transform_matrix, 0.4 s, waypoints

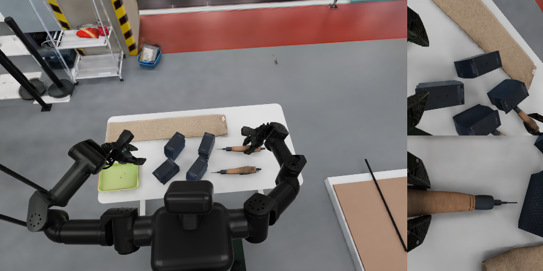R 523 -320 19, 3 41 -91, 100 -7 0, 42. L 415 254 253, 35 -44 -83, -79 -62 0, 69. Camera -157 -48 1408, 50 -2 -87, -6 -100 -2
right matrix: 0.069 0.997 0.026 0.523 0.909 -0.073 0.411 -0.320 0.411 -0.005 -0.911 0.019; gripper: 0.042
left matrix: 0.511 -0.787 0.346 0.415 -0.652 -0.617 -0.441 0.254 0.560 0.000 -0.828 0.253; gripper: 0.069

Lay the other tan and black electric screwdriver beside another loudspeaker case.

right matrix: 0.068 0.997 0.029 0.525 0.911 -0.074 0.405 -0.323 0.406 -0.001 -0.914 0.020; gripper: 0.000
left matrix: 0.505 -0.792 0.342 0.415 -0.656 -0.610 -0.444 0.254 0.561 0.000 -0.828 0.254
